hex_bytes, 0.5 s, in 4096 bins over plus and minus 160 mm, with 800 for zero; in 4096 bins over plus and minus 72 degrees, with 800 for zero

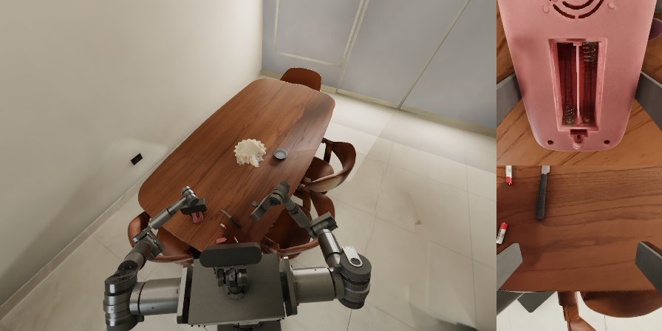R 14 1116 538, -30 92 24, 62 0 78, 79. L -374 1270 599, -1 100 0, 98 1 20, 67. Camera 1295, -2 78 62, 100 3 0

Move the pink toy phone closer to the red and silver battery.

8008008008008008000007E48128247FE8068062F2
